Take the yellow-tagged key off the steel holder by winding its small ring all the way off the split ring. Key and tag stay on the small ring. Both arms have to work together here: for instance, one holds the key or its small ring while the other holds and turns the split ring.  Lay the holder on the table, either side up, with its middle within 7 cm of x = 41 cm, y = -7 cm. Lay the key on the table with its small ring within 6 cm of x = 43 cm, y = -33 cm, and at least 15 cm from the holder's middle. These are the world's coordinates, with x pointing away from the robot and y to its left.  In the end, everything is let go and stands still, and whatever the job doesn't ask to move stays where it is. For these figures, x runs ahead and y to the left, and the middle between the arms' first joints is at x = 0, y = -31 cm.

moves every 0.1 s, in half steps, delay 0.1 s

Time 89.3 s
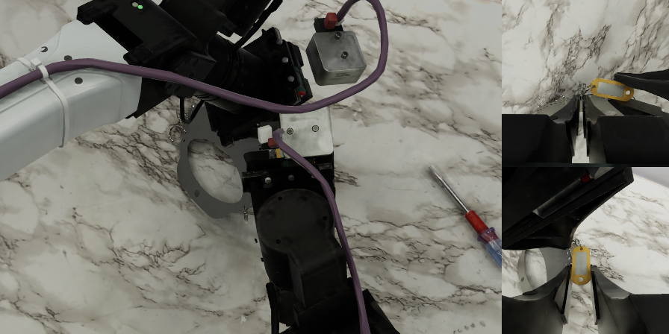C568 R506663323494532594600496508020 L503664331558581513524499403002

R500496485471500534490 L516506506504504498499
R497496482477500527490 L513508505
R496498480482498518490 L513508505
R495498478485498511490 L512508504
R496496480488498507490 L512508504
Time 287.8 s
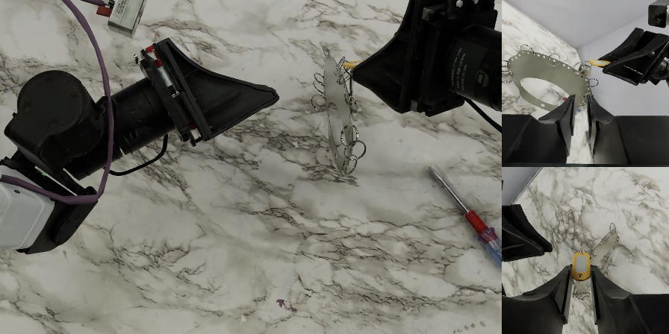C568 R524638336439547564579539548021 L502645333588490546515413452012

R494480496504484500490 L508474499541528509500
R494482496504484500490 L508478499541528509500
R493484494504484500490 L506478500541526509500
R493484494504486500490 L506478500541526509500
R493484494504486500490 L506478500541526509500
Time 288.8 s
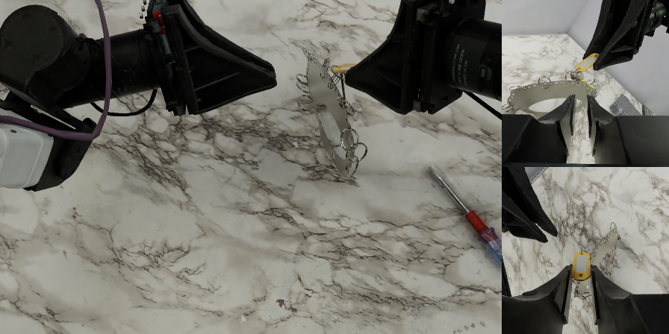C568 R521637334429546553570538560021 L502639335598486512503446416012

R494486490503484501490 L503498507531524513500
R494486490501484502490 L504502505530524514500
R494486490501484502490 L504502505530524514500
R493486488501482502490 L503500503530524514500
R492490486501482502490 L504500505530524514500
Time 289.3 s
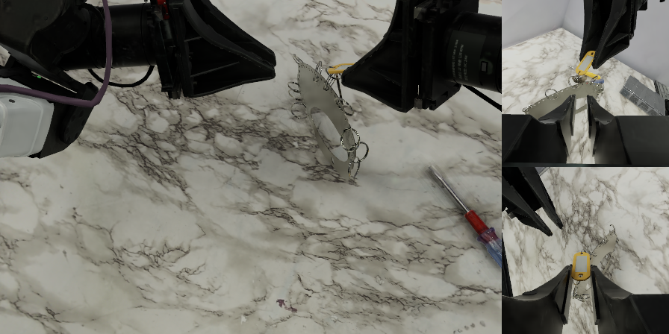C568 R520637334425546548566538565021 L503638336599489498494464407012

R491488484501482502490 L504502505529524512500
R493490483499484503490 L504504505527524513500
R493488483499484503490 L507508501526524511500
R492488482499484503490 L509508501526526511500
R492490482499484503490 L513508495523526508500
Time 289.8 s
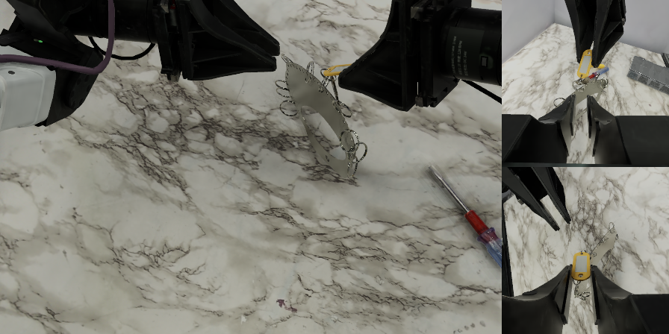C568 R519636333422545542560537571021 L504636337598496481481486403012

R492492480498484501490 L517510493518526506500
R492492480496486502490 L515512489512522504500
R492494480496486502490 L517512489510522502500
R491498473493486503490 L520508485509522501500
R492496475495490504490 L525502483509524501500
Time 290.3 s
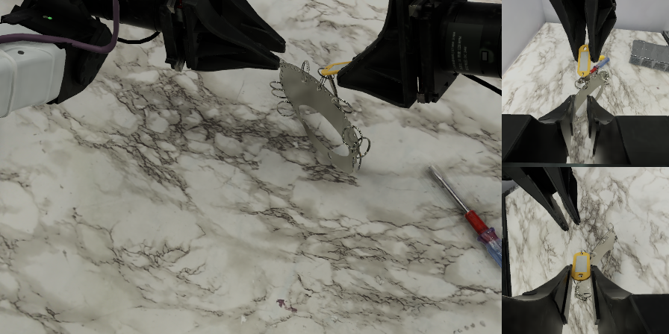C568 R518637333420546538556536574021 L505638338595499470470497405012

R493492479497492503490 L521500483505518502500
R493488483500494504490 L514496486503514501500
R495486487500494504490 L508496488499508503500
R494488492 L507496491497506503500
R495494493 L508496494494504502500
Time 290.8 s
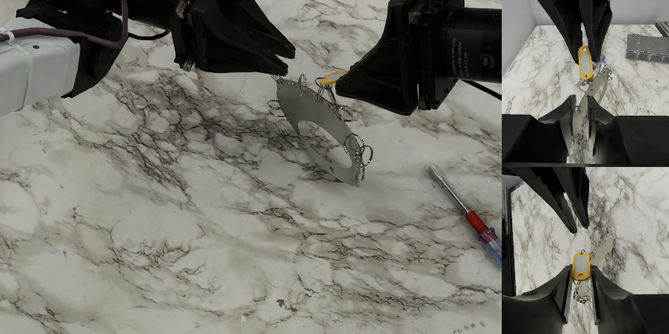C568 R518635331418545536554537576021 L507639336594499465465502406012

L508494494494504502500
L507494495494504502500
L505498496494502502500
L503502497494500502500
L501506497494500502500
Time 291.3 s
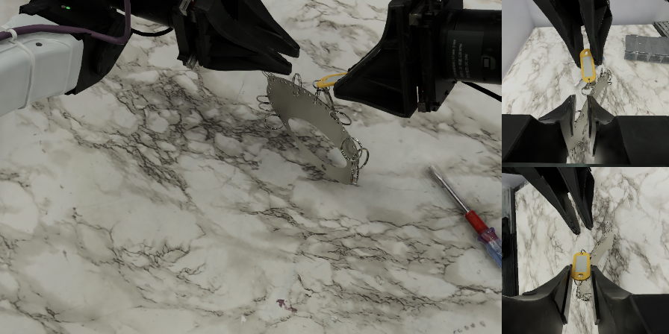C568 R517636330417544535553538576021 L508637336593499463463501407012

L500506500
L500504500
hold
hold
hold
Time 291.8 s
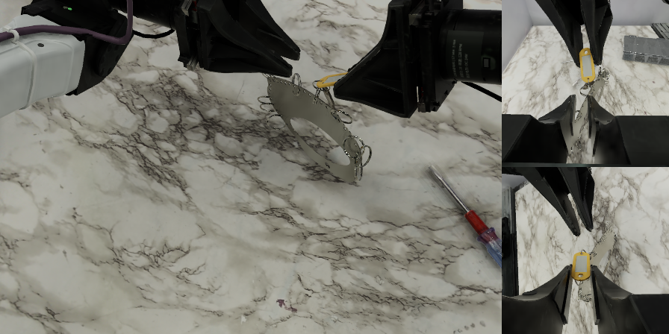C568 R517636330417544535553538576021 L508638336593499463463499407012

hold
hold
hold
hold
hold
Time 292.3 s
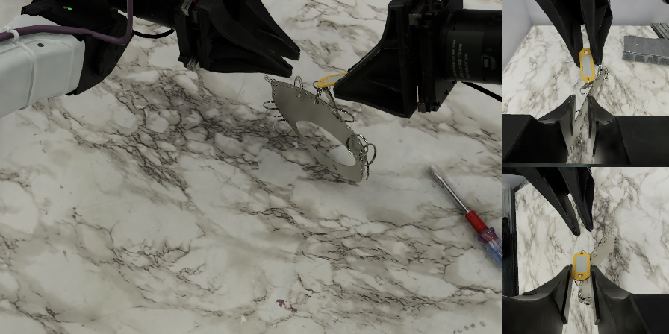C568 R517636330417544535553538576021 L508638336593499463463499407012

hold
hold
hold
hold
hold
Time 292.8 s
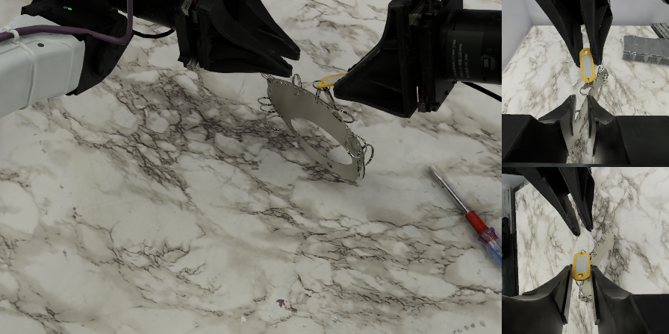C568 R517636330417544535553538576021 L508638336593499463463499407012

hold
hold
hold
hold
hold
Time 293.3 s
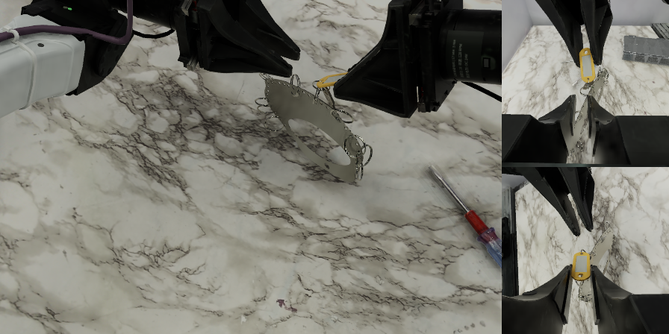C568 R517636330417544535553538576021 L508638336593499463463499407012

hold
hold
hold
hold
hold
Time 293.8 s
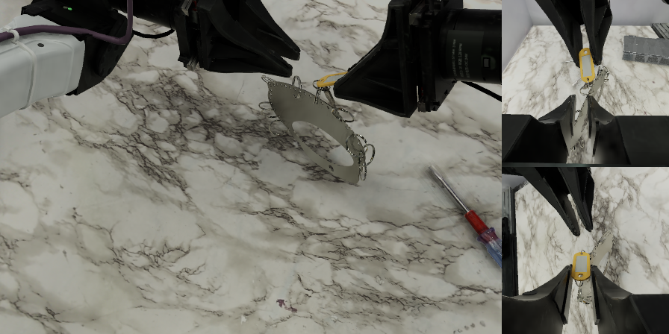C568 R517636330417544535553538576021 L508638336593499463463499407012

hold
hold
hold
hold
hold
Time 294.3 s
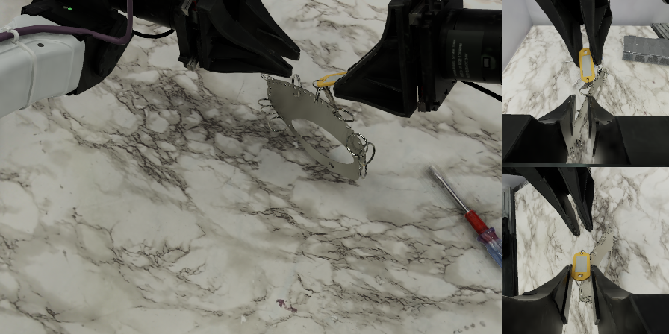C568 R517636330417544535553538576021 L508638336593499463463499407012

hold
hold
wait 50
L502504495
L505506491
L508508488
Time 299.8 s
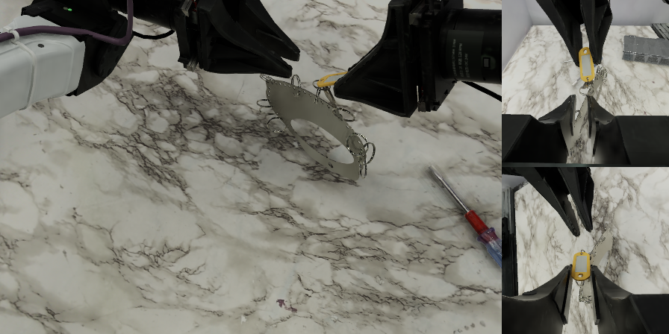C568 R517636330418544535553538576021 L508639335593499463463497407012

L512504486
L514502486
L514500486
L514498486
L516494487
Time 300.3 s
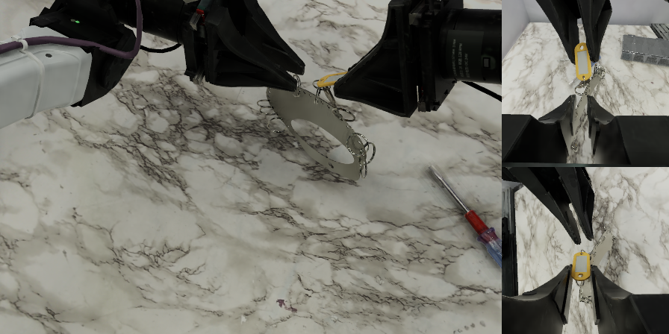C568 R517636330418544535553538576021 L509642333593500463463496407012

L519490488
L520488490
L514488492
L507488495
L504488498
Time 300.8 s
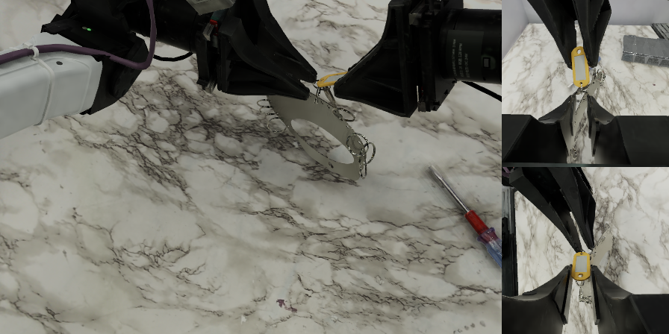C568 R517636330418544535553538576021 L512642332593499463463497407012

L502488499
L501488497
L501488497
L501488497
L501486497
L501486497
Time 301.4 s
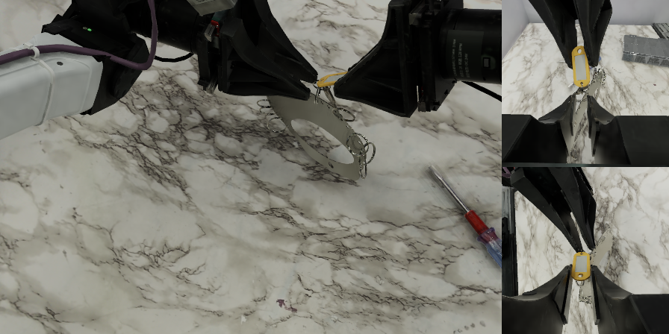C568 R517636330418544535553538576021 L512642332593500464464497407012

L501486497
L502490499
L503494501
hold
hold
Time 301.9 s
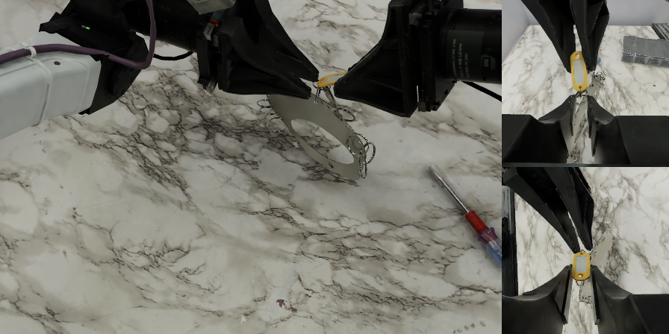C568 R517636330418544535553538576021 L512640331593500463463499407012

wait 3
L500504500
L500504500
L502506499
L502506499
L504508498
L504508498
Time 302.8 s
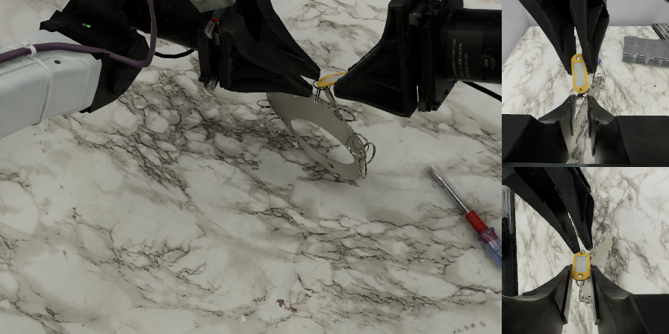C568 R517636330418544535553538576021 L513640331593499463463499407012

L504508498
L503508501
L501508502
L501508502
L501508502
L501508502498498501488
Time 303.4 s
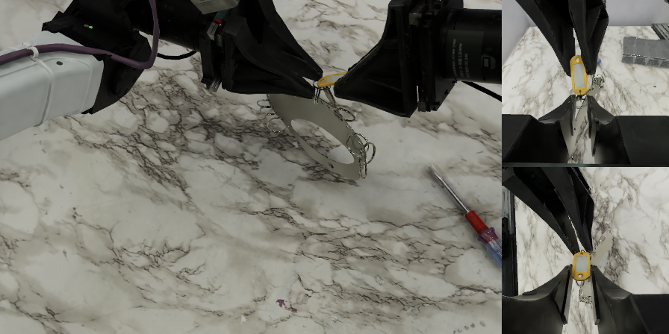C568 R517636330418544535553538576021 L513640331593499463463500407012

L501508502498500501488
L500508500498500501494
L499508498
L499508498
L499508498
L499506498
L499506498
L499506498
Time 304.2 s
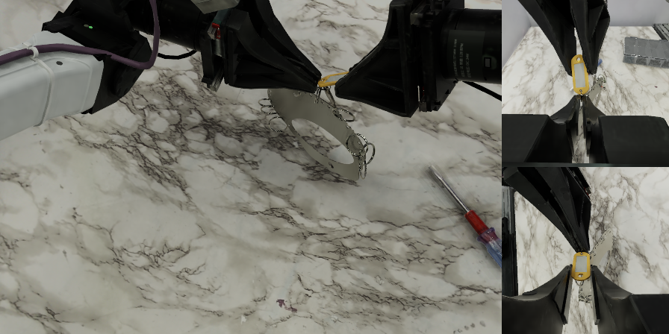C568 R518636330418544535553538576021 L513640331593499464464500407002

L499506498
L497506499
L497506499
L497506499
L497506499
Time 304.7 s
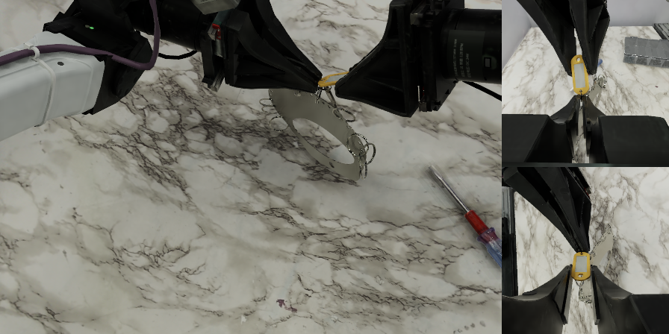C568 R518636330418545535553538576021 L513640331593499463463500407002

L497506499
L497506499
L498506501
L500506500
L498504501
L498504501
L500506500
L500504500
L500504500
R501500502 L500504500
R502504499 L500504500
R502506499 L500504500
R502506499 L500504500
R502508499
R502510499
R502508499500500500514
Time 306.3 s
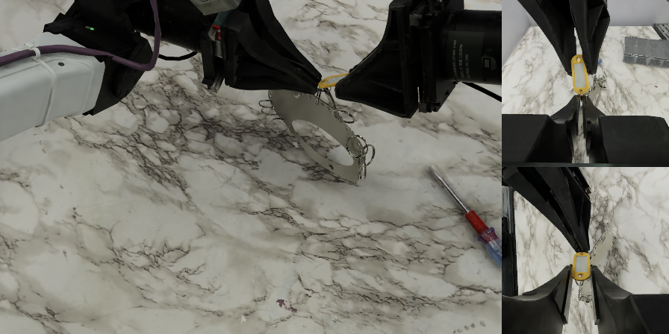C568 R518637330418545535553539575021 L513641331593499463463498407002

L500494500
R502490499506500500500 L500482500507500497499
R502478499509500501492 L501474502511500495499
R502478499509500501490 L501474502511500495499
R502488499504500500492 L501470502512500493499
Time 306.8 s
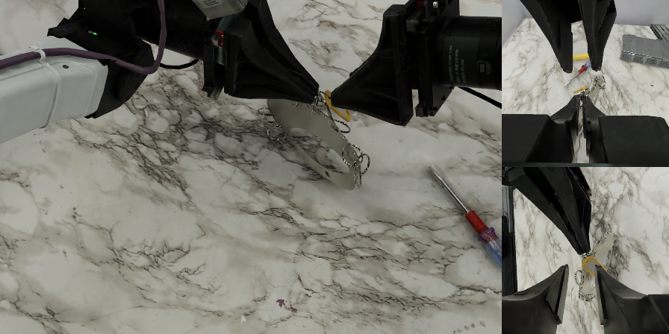C568 R518637331418544535553538576025 L513645331593501464464493407002

R501502497 L501470502512500493499
R501510497 L501468502510500494499
R501512497 L501470502510500494499
R501512497496500500508 L501472502508500494499
R501512497496500500508 L501478502507500495499
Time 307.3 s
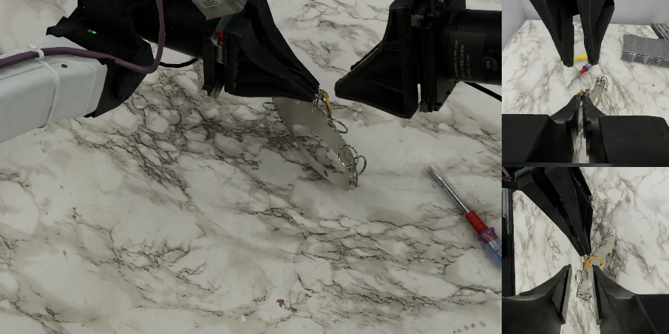C568 R518636331418544536553536577028 L513642331593500464464498407002

R498512496496500500506 L501488502
R498512496
R499510498 L500506500
L500506500
R515492494 L500506500
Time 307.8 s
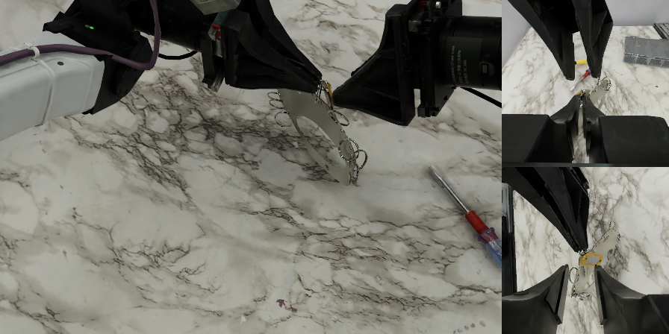C568 R518638330418545535553539575031 L513640331593499463463500407002

R530492488 L500506500
R542492480507502501500 L500506500
R544486480512504504500 L500506500
R531476485517504504500 L500506500
R518466497528506506500 L500506500
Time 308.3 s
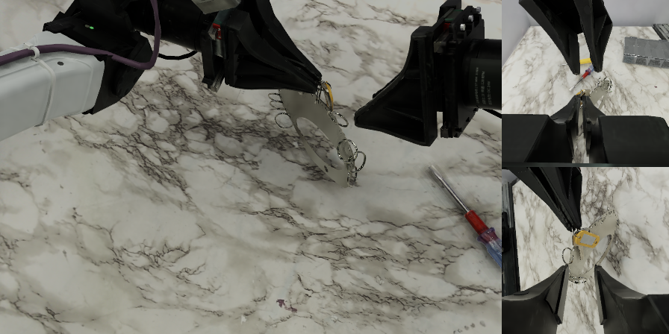C568 R525641325419546536555542572031 L513640331593499463463499407002

R512470502534508508500 L500506500
R507482501526508506500 L500506500
R506476510529510507500 L500506500
R510472518532512508500 L500506500
R511480511527512508500 L500506500
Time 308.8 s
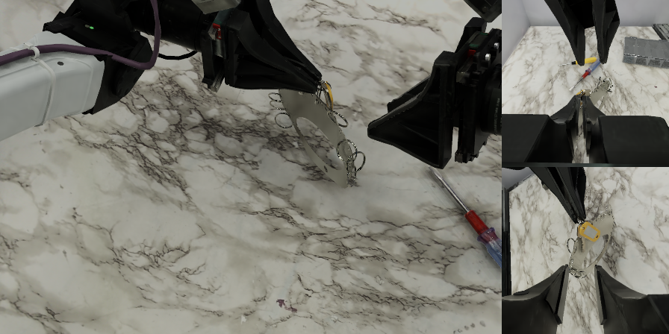C568 R527641322419538545558534574031 L513640331593499463463499407002

R512476508527514508500 L500506500
R513472510530516509500 L500506500
R509474507527514508500 L500506500
R508472514522510506500 L500506500
R506472519517508504500 L500506500
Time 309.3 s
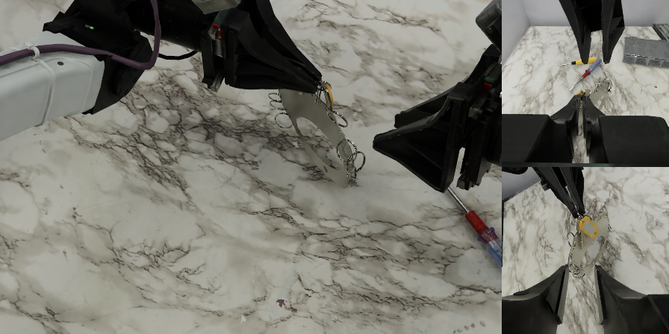C568 R528640321421529554561528574031 L513640331593499463463499407002

R503478518512506502500 L500506500
R502486510505504502500 L500506500
R503490507 L500506500
R502492506 L500506500
R502494506 L500504500
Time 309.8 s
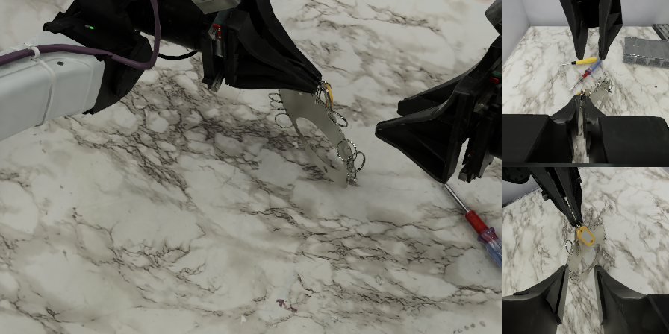C568 R528638323421526555561527575031 L513640331593499463463499407002

R503496503 L500506500
R503498503 L500504500
L500504500
L500504500
L500504500
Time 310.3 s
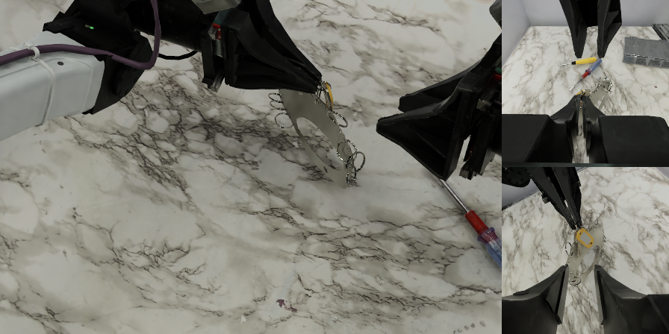C568 R529638323421525556561526574031 L513641331593499463463499407002

L500504500
R503502497 L498504501498498505499
R504500494501502497500 L497502499497498508499
R504500494 L495500498499494509499
R502500495504502498500 L493488499505492507499
R500500496 L493474499509490505499
R500504496 L492462497512488504499
